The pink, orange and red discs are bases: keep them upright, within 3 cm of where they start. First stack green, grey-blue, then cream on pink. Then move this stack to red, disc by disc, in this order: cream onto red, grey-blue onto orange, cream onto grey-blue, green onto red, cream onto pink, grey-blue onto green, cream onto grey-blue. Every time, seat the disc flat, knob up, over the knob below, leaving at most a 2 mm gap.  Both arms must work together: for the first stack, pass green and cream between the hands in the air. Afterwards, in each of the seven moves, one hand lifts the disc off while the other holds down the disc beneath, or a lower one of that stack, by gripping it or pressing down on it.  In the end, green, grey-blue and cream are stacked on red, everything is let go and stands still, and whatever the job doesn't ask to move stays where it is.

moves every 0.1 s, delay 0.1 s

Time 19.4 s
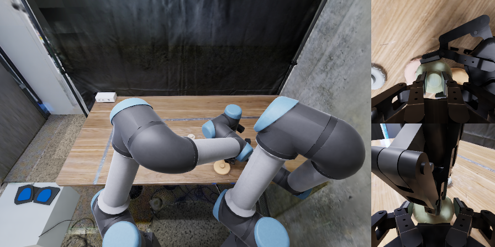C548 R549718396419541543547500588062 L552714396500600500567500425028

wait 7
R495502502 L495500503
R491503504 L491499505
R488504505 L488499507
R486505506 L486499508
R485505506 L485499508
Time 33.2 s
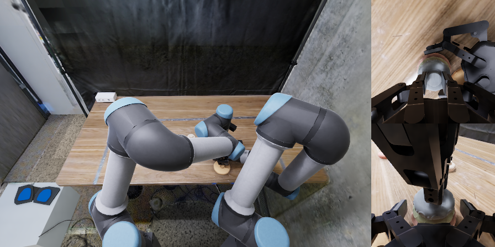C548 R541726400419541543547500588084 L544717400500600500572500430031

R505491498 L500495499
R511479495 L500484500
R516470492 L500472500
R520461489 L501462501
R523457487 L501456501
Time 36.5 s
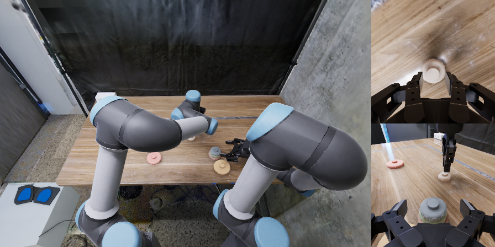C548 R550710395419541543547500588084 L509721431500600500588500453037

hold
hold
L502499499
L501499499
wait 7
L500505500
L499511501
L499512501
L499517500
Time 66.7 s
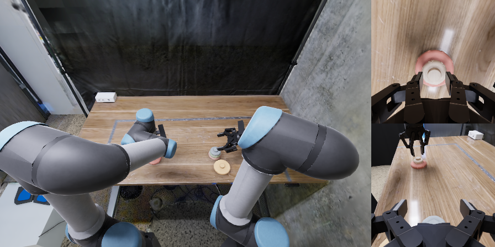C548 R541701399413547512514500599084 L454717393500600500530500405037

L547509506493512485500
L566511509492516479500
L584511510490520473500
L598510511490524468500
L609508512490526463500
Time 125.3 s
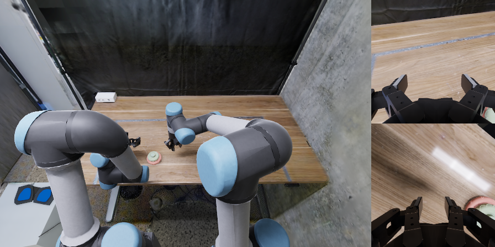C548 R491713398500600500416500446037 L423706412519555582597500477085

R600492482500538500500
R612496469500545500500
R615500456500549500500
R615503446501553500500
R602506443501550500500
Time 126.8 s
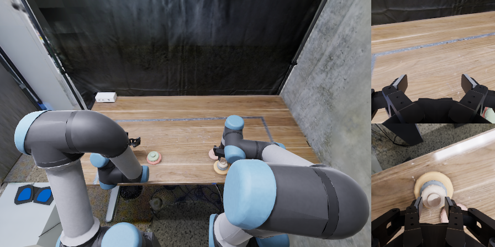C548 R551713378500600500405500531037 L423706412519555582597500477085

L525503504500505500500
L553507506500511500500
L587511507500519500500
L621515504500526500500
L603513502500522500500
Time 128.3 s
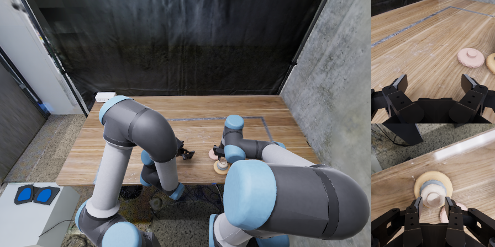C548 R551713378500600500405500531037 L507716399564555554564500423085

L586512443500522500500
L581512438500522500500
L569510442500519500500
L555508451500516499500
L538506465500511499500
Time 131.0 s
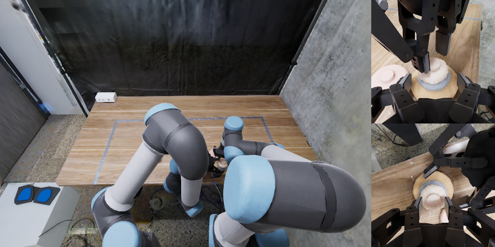C548 R551715378500600500405500531037 L547723377578554531537500407072

R500508501 L506506503
R500508501 L505505503
R500508500 L505505502
R500506500 L503504502
R500506500 L502505501
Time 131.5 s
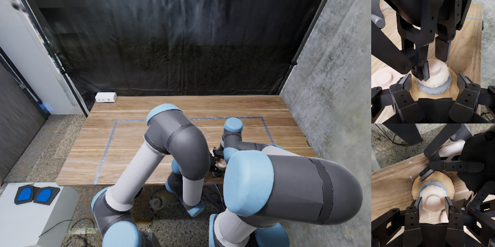C548 R551718378500600500405500531037 L549724377578554531537500407072

R500505500 L502505501
R500505500 L501506501
R500505500 L501506501
R500504500 L501505501
R500503500500499500500 L500505501
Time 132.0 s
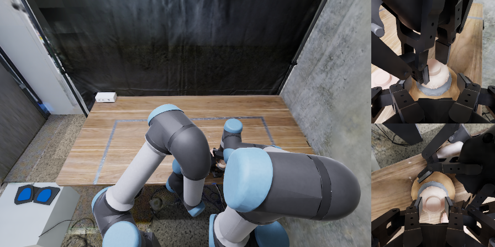C548 R551719378500600500405500531037 L550725377578555531537500407072

R500501500500498500500 L500505501
R500501501 L500505501
R500500501500497500500 L500505501
R500500500500497500500 L499505501
R500499500501496500500 L499505501
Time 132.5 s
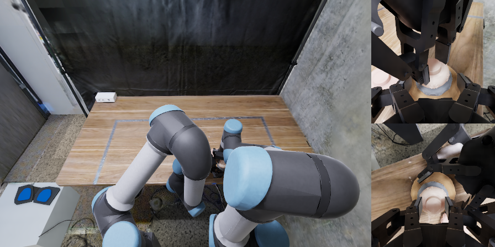C548 R551720378500600500404500530037 L550726378578555531537500407072

R500499500501496500500 L499505501
R500498500501496500463 L499505501
R500497501500496500463 L499505501
R500496501500497500463 L499505500
R500496501 L499504500
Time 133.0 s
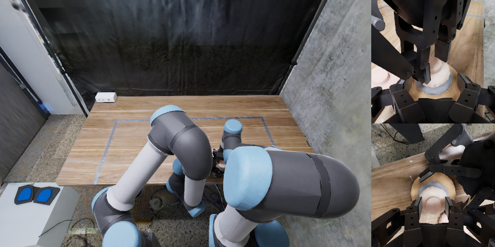C548 R551720378500600500403500525032 L550727378578555531537500407072

R500496501500499500472 L499504500
R500497501501499500480 L499503500
R500497501501500500480 L499503500
R500497501501500500480 L499503500
R500498501 L499503500
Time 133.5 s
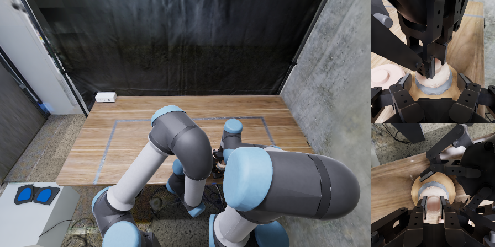C548 R551719378500600500403500523020 L550728378578554531537500407072

L499503500
L499503501
L499503501
L499503500
R500494500 L499503500
R500487500 L499503500
R500473500 L499503500
R500462500 L499503500
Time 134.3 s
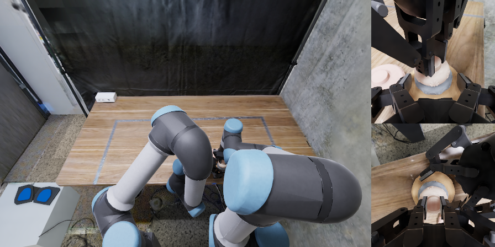C548 R551718378500600500403500524020 L550728378578554531537500407072

R501460500 L499503500
R501461500 L498503500
R501471500 L499503500
R500481500 L499503500
R500489500 L499503500
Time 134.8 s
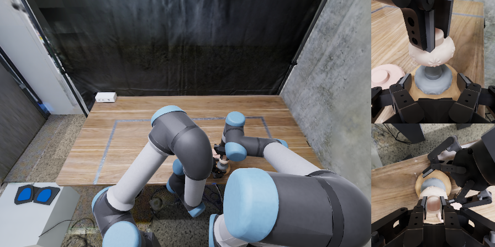C548 R551707378500600500403500524020 L550728378578554531537500407072

R500495501 L498503500
R500497501 L498503500
L498503500
L499503500
L499503500
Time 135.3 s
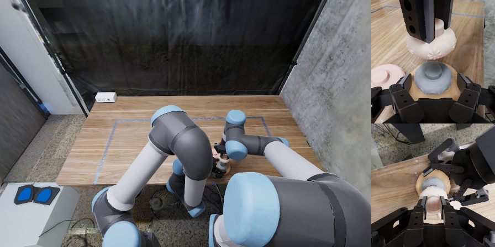C548 R551705378500600500403500524020 L550728378578554531537500407072

L498503500
L498503500
L498503500
R499503506500496500490 L498503500
R494510521500487500490 L499503500
R487519541500475500490 L498503500
R480530558500464500490 L498503500
R476538564500459500490 L498503500
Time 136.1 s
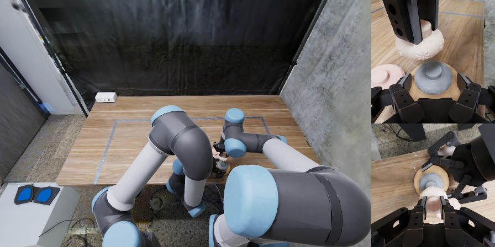C548 R549707383500600500401500515020 L550728378578554531537500407072

R477537556500464500490 L498503500
R483529540499474500490 L498503500
R489519524499484500490 L498503500
R494512513499491500490 L499503500
R497507506500496500490 L498503500
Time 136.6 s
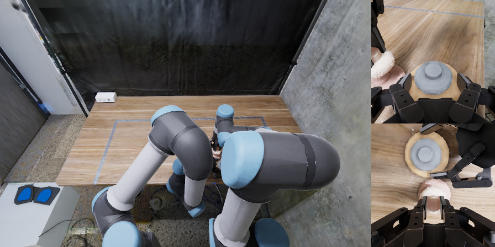C548 R544715397500600500402500482020 L550728378578554531537500407072

R498504503 L498503500
R499503501 L498503500
R499502500 L498503500
L498503500
L498503500
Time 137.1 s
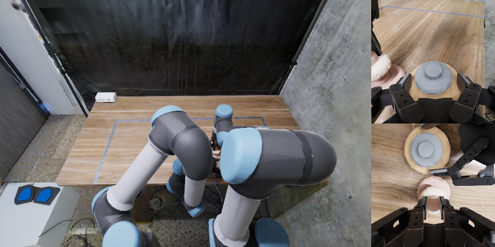C548 R543716399500600500402500480020 L550728378578554531537500407072

L498503500
L498503500
R500505499 L498503500
R500510499 L498503500
R500512499 L499503500
R500514500 L498503500
R500513499 L498503500
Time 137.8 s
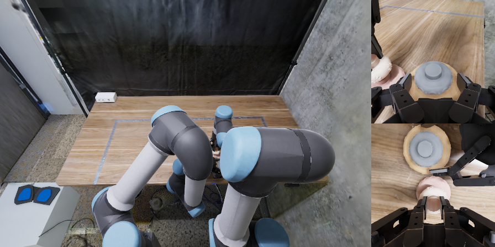C548 R543718399500600501402500480020 L550728378578554531537500407072

R500512499 L498503500
R500510499 L498503500
R500509499 L498503500
R500508499499498500490 L499503500
R500507499499497500490 L498503500
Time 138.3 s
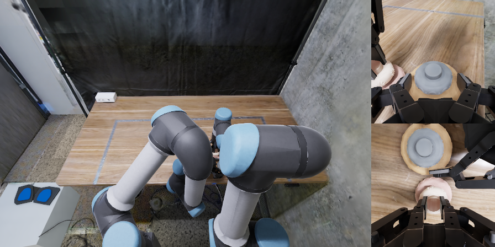C548 R543721399500600501402500480020 L550728378578554531537500407072

R500506499499495500490 L498503500
R500505499500494500490 L498503500
R500503499500494500517 L498503500
R500502499500494500517 L498503500
R500502499500495500517 L498503500
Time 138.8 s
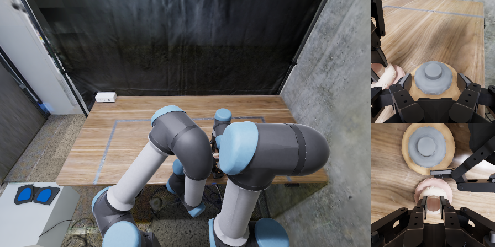C548 R543723399500600500403500475020 L550728378578554531537500407072

R500501499500497500517 L498503500
R500496499500498500516 L498503500
R500491499 L498503500
R500479499 L498503500
R500468500 L498503500
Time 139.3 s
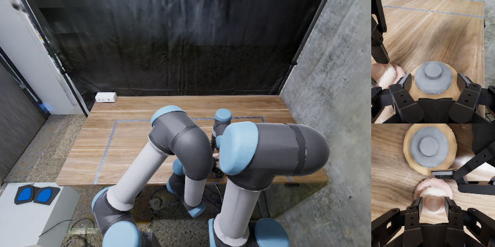C548 R543722399500600500404500472036 L550728378578554531537500407072

R500459501 L498503500
R500453501 L498503500
R500457501 L498503500
R500462501 L498503500
R500473501 L498503500
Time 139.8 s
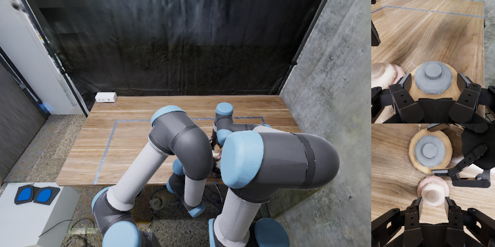C548 R543712398500600500404500472036 L550728378578554531537500407072

R500481501 L498503500
R500488501 L498503500
R500492501 L498503500
R500494501 L498503500
R500495501 L498503500
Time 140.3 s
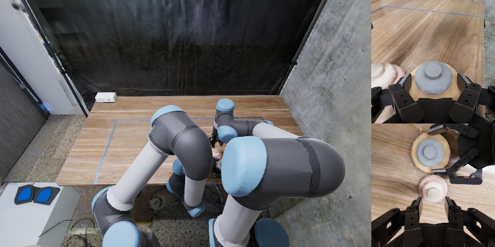C548 R543708398500600500404500472036 L550728378578554531537500407072

R500496501 L498503500
R500497501 L498503500
L498503500
L498503500
L498503500
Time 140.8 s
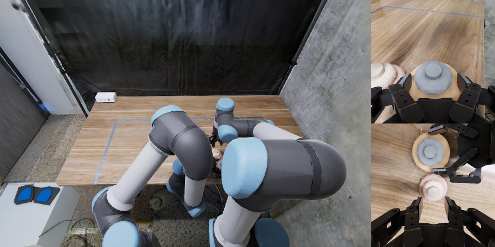C548 R543706399500600500404500472036 L550728378578554531537500407072

L498503500
L498503500
R508501488500499500500 L498503500
R523503460500495500500 L498503500
R536506433500491500500 L498503500
R537508426499490500500 L498503500
R529508440499492500500 L498503500
R519507459499495500500 L498503500
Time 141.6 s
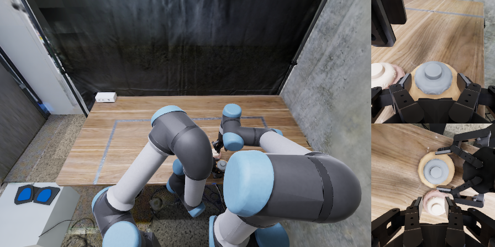C548 R550707387500600500406500466036 L550728378578554531537500407072

R510505477 L498503500
R506504488 L498503500
R503503493 L498503500
R502502496 L498503500
R502502498 L498503500
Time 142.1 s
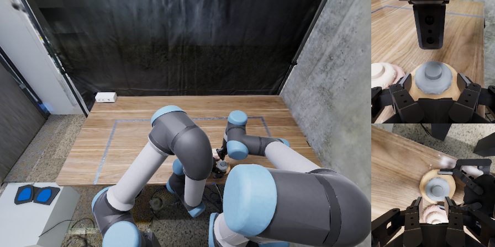C548 R553708379500600500407500463036 L550728378578554531537500407072

R501501499 L498503500
L498503500
L498503500
L498503500
R500506501 L498503500
R501512502 L498503500
R501512502 L498503500
R500516501 L498503500
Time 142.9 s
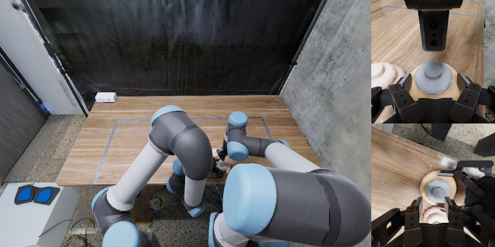C548 R553709379500600500407500463036 L550728378578554531537500407072

R500518500 L498503500
R497520499 L498503500
R495521498 L498503500
R493520497 L498503500
R492520496 L498503500
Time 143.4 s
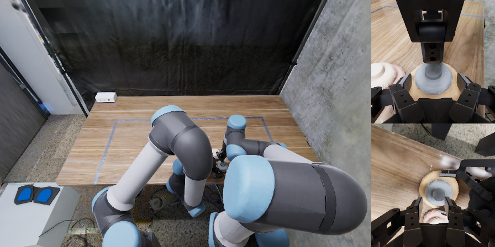C548 R553714379500600500407500463036 L550728378578554531537500407072

R492519496 L498503500
R492519496 L498503500
R494519497 L498503500
R495520498 L498503500
R497518499 L498503500
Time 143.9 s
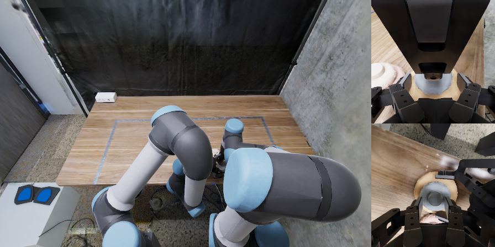C548 R552719378500600500407500463036 L550728378578554531537500407072

R498516499 L498503500
R498511499500501500500 L498503500
R498508499500503500500 L498503500
R498505499500504500500 L498503500
R498503499500505500500 L498503500
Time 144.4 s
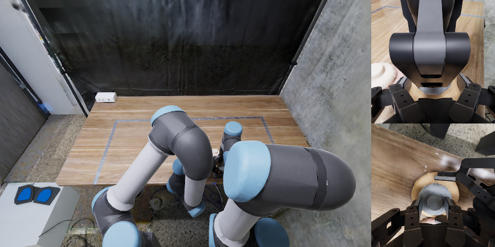C548 R551723378500600500407500464036 L550728378578554531537500407072

R498502499499505500463 L498503500
R498501499499506500463 L498503500
R498501499499504500463 L498503500
L498503500
R499497499500501500472 L498503500
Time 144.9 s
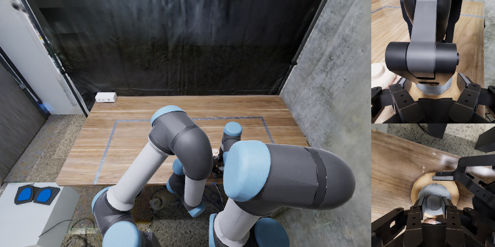C548 R551723378500600500405500469023 L550728378578554531537500407072

R499494500500501500480 L499503500
R499490499500500500480 L499503500
R499487500500500500480 L499503500
R499484501 L499503500
R499482501 L499503500
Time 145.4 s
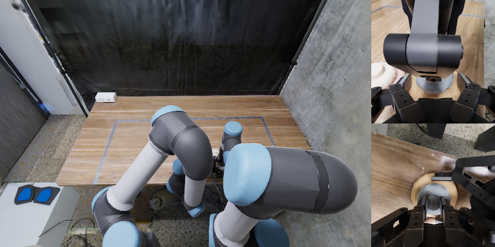C548 R551722378500600500405500470020 L550728378578554531537500407072

R499485501 L499503500
R499487501 L499499500
R499489502 L499496500
R499491502 L499494500
R499490502 L499491500500500500513
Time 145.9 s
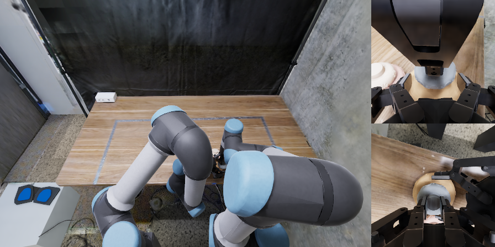C548 R551718378500600500405500470020 L550727378578554531537500407072

R499488502 L499488500500500500513
R499483502 L499483501500500500513
R499479502 L499478501500500500513
R499478502 L500477501
R499479502 L500478500
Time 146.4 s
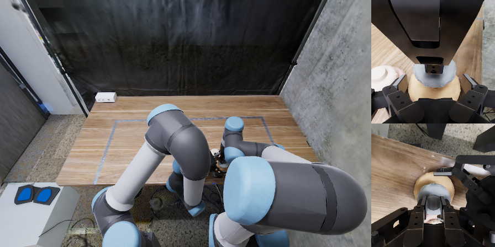C548 R551714378500600500405500470020 L550724378577555531537500407085

R499484501 L500483500
R499489501 L499487500
R499493501 L499491500
R499496502 L499494500
R499497502 L500495500
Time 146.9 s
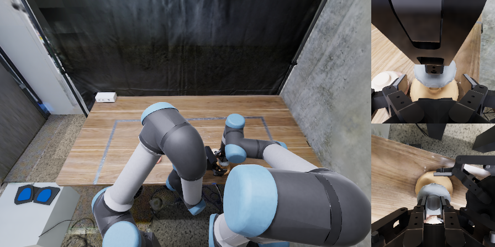C548 R551710378500600500405500470020 L550721378577555531537500407085

R499498502 L500496501
R499498501 L500496501
L500497501
hold
hold
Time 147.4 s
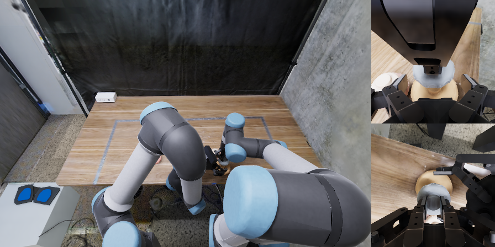C548 R551709378500600500405501470020 L550719378578555531537500407085

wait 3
L497502499500501501500
L489502498500504503500
L476503496500508505500
L461503493500513508500
L446502488500517509500
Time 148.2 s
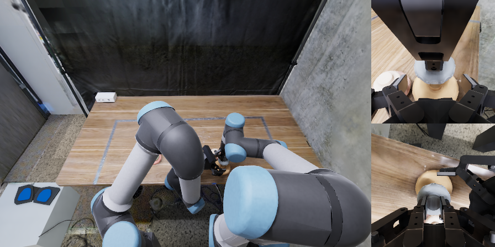C548 R551709378500600500405501470020 L548720377577556529535501406085

L433499482500521509500
L424495474499524508500
L418489465498526504500
L416483458497526500500
L418477452496524495500
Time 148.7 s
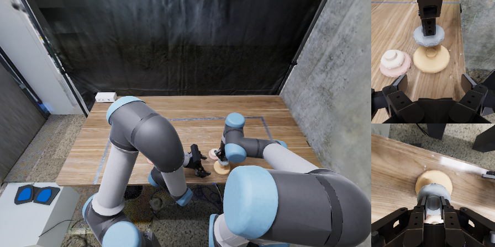C548 R551709378500600501405501470020 L528719372576564512513502401085

L424472450497522491500
L433468451497518488500
L444468455498515486500
L456471463499511487500
L469477472499507489500
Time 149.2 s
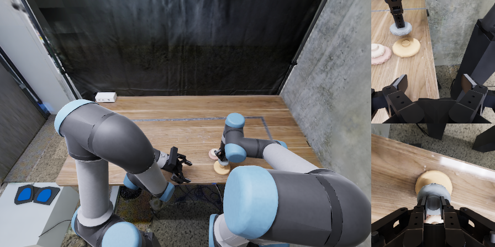C548 R551710378500600500405501470020 L506711357582557492491499400085

L480484482500504492500
L489491490500502495500
L494495495
L497498497
hold
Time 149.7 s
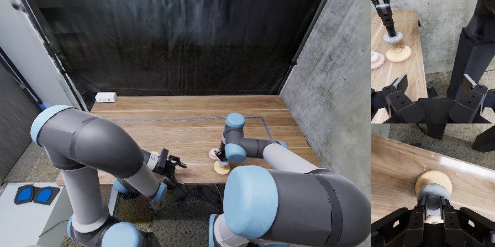C548 R551710378500600500405501470020 L499707352586550488486500401085

hold
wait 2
R495499504500498500490
R481497515500494500490
R457493531499486500490
R426490547499478500490
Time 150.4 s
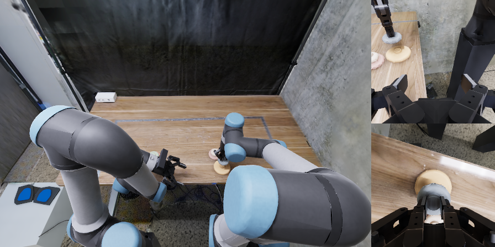C548 R549709379500600500405501468020 L499706351586550488486500401085

R392490557499470500490
R406493547500474500490
R379496545500470500490
R355501536500467500490
R379502526500473500490
